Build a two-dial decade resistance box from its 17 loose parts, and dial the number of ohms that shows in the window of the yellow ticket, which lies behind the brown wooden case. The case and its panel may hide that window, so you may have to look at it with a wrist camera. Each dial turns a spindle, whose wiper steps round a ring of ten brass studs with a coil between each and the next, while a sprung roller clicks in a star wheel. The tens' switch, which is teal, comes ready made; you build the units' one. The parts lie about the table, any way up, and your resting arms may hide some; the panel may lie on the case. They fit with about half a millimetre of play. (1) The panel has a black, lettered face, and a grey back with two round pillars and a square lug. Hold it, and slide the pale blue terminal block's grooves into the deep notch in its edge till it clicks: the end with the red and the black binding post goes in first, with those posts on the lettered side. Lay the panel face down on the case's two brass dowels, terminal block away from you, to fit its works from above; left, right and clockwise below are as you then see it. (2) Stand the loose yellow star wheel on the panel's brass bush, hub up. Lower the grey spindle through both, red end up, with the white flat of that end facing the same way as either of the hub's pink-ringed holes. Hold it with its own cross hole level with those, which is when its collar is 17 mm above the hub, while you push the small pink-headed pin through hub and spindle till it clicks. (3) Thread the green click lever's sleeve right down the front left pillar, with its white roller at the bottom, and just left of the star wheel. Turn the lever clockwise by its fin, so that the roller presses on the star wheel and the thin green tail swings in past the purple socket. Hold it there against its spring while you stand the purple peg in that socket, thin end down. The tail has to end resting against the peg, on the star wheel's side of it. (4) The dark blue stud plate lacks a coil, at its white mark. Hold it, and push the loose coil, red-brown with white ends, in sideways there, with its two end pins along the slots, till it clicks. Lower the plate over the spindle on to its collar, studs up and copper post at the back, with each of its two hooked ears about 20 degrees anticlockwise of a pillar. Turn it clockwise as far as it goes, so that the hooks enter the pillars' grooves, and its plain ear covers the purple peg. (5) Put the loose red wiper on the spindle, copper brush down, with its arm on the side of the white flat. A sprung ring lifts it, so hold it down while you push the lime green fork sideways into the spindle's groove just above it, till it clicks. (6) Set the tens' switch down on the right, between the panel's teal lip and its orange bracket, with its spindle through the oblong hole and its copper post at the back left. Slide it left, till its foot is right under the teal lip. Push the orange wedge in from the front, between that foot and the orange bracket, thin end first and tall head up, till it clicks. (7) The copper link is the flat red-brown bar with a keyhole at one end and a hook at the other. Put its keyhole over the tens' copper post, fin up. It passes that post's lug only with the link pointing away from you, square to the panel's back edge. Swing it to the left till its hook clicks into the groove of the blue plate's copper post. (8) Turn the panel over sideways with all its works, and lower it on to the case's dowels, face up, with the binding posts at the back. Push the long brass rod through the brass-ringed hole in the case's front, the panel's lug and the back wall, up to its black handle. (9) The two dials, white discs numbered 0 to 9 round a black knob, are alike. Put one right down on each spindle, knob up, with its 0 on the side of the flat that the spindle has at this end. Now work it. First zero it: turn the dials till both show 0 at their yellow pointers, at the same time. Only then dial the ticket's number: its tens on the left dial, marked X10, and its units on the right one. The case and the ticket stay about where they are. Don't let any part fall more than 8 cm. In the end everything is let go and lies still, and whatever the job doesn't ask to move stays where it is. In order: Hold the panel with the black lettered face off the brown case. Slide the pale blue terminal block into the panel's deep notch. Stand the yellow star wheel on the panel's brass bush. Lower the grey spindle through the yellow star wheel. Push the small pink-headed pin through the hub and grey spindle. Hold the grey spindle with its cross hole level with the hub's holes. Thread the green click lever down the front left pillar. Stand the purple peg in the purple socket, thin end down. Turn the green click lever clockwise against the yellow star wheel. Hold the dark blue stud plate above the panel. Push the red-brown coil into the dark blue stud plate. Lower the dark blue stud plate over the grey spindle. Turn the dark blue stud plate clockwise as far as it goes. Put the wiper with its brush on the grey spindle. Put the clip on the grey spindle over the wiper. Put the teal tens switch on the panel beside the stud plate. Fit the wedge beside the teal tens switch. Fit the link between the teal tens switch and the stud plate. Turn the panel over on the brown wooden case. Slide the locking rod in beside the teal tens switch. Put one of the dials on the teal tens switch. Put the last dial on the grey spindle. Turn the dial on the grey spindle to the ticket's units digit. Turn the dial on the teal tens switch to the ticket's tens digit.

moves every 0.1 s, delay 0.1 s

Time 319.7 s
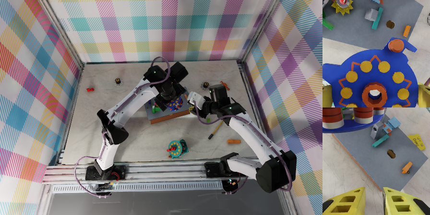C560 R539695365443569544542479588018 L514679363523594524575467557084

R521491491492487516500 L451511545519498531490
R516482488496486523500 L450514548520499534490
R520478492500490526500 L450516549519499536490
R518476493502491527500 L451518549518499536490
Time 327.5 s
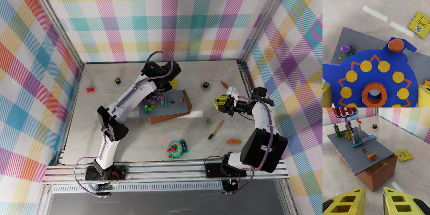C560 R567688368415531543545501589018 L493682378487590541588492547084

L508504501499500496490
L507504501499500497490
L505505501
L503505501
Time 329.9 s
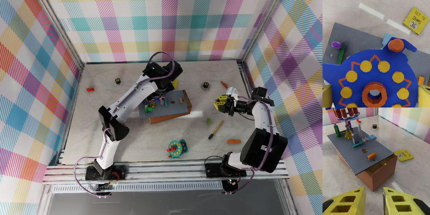C560 R567688368415531543545501589018 L496683378490591541588489546084

R495501504499497499500 L498495499501500499490
R490501508498494496500 L497490498502500498490
R482501515496490493505 L496483497504500497490
R478503521494488491505 L494477495505500496490
R471507521492487489507 L490472496506499495490
R467510520489486488505 L485468498507498494490
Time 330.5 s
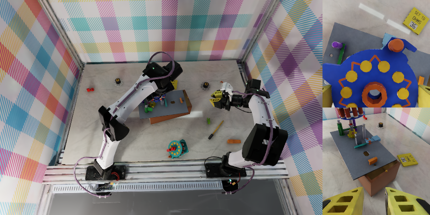C560 R560687373413536533534496594023 L496682378491591541588488546084

R475510512489490490500 L486470498506498494490
R475512511489491490505 L481475502505496495490
R472514508489491489505 L475481509504494497490
R472514508490491489500 L475484510504493497490
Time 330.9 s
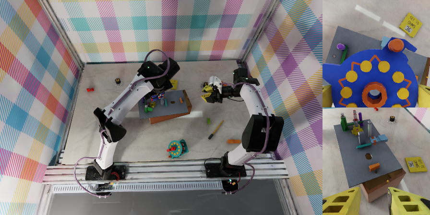C560 R550687379414546520520496598030 L493677378493590544587484547084

R468515507491491488505 L470484512504492497490
R468516506491492487505 L466484514504491497490
R468516505491492488500 L464484514504490498490
R466517503492491487505 L463486514503490498490
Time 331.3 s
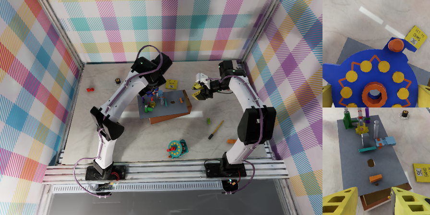C560 R538688382417556508507495600035 L485677383489589544582483554084

R466519502492492487505 L464487512503490498490
R466519501493492487500 L466486511503491498490
R465520498494492487500 L467486509503491498490
R467521497494493486500 L469486507503492498490
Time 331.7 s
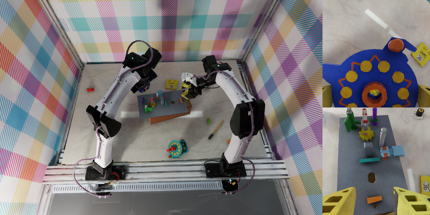C560 R523691384424564498493495600040 L473677390484589542575483564084

R475520496495495488500 L476486504503494498490
R479520496495496489500 L480486502504495498490
R484520496495497490500 L484486500504496498490
R484519497495498491500 L486486499504497498490
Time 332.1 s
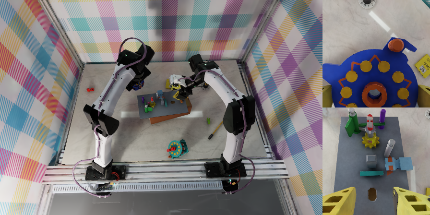C560 R514693383429570493486495599040 L467677392482589541571483568084

R490517497495499493500 L489486498504498498490
R493518497495500494500 L491486497504498498490
R495518498495500495500 L494486497503499499490
R494518498495500495500 L494487497503499499490
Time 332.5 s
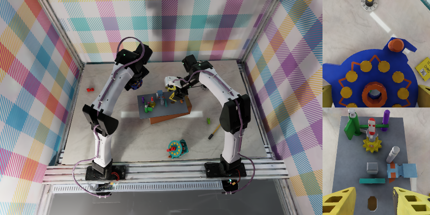C560 R510695382432572491483496599040 L466676392481589541570483569084

R492518499496500496500 L494487497503499499490
R494516500497501496500 L494489497503499499490
R495516501497501497500 L495490496
R495518501497501497500 L495491496
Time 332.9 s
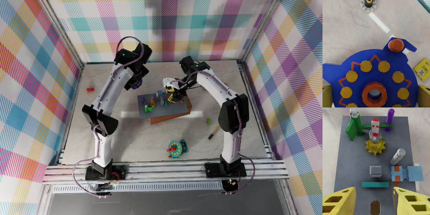C560 R508697381433573489482498598040 L465675392482589542570481569084

R494520501497501497500 L496495497
R495520501497501497500 L498500499
R497520501497501497500 L499505501
R499520501496501497500 L500505501
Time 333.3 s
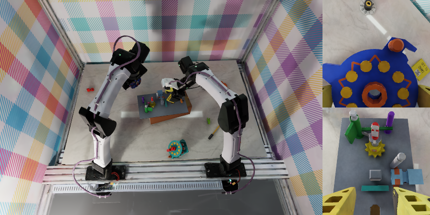C560 R506697381433573490483498598040 L464672391482588545569479569084

R500519501496501497500 L500505501
R500519501496501497500 L501503501
R500519501497501496500 L501503501
R500517501497500497500 L501502501
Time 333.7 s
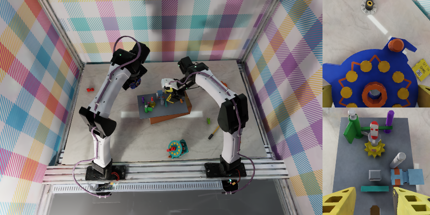C560 R506698381433574489483499599040 L464672391482588544569480569084

R500510500 L501502501
R500503500 L501502501
L501502501
L501502501
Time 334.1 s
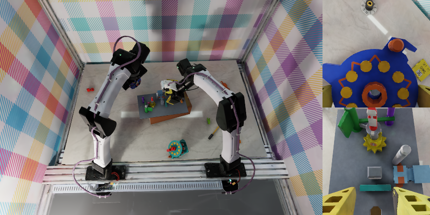C560 R506702381435575488483502599040 L464672391482588544569480569084

L501502501
L501502501
L501502501
R496503499 L501502501
R492507498 L501502501
R488511498 L501502501
R488511499 L501502501
R489510502 L501502501
R492510503 L501501501
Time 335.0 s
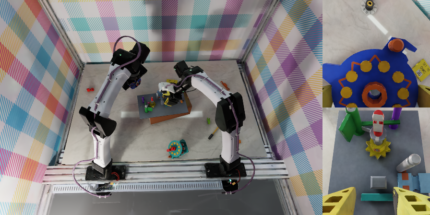C560 R503704379435575487481501598040 L464673391482588544569480569084

R493511503
R494511502
R494511502
R495509502
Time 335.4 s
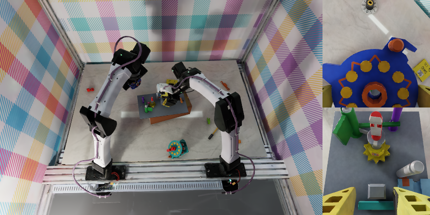C560 R501707379435575488482500598040 L464673391481588543569481569084

R496508502500502500492 L500498500
R496508502500501500492
R497507501500501500495
R498503502
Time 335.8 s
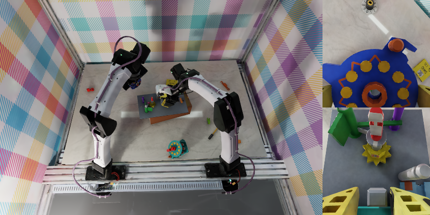C560 R499708379435575488482500598033 L464673391481588543569481569084

R499503502
R500503502
R500503502
R500503502
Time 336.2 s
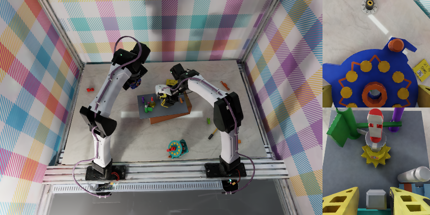C560 R499709379434575488482500598033 L464673391481588543569480569084

R500503501
R500503501
R500502500
R501501500
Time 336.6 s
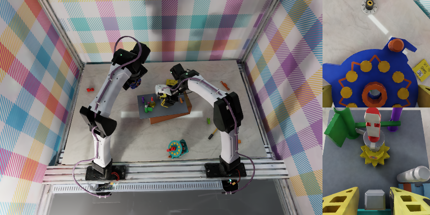C560 R499709380434575488483500598033 L464673391481588544569480569084

R500500500
hold
hold
R500500500500500500468
R500500500500500500468
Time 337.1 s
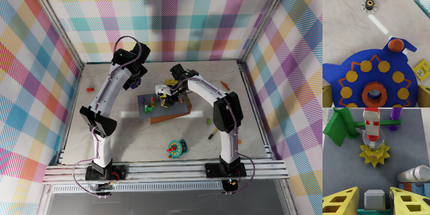C560 R499709380435575488483500599025 L464673391481588544569480569084

R500500500500500500483
R500500500500500500483
R500500500500500500483
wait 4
R501495500
R502489501
R507490502501498500490
R511490503501496500490
R515490504501494500490
R517490503501493499490
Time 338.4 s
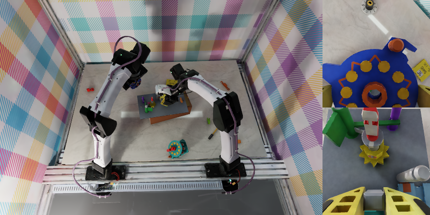C560 R499709380435575488481499598018 L464673391481588544569480569084

R516490502501494500490
R515490500500494500490
R513491499500494500490
R513491500500494500490
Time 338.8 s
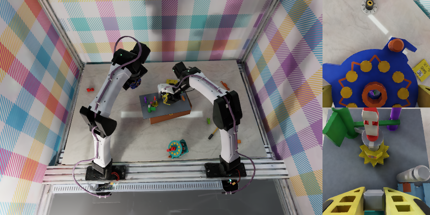C560 R503709381436576486477499597018 L464673391481588544569480569084

R512492499500495500490
R513493500500496500490
R515494502500496500490
R514494504
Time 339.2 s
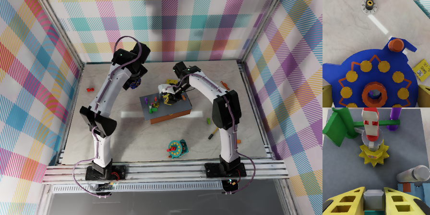C560 R504709380437576482472499596018 L464673391481588544569480569084

R514494505
R513494506
R513494507
R513494507
